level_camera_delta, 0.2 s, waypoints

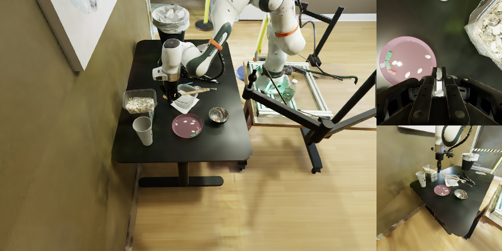R -97 840 796, -8 100 -2, -79 -5 61, 10. Camera 1037, 0 80 60, 100 0 0

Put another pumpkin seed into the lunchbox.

R446453508497515505490
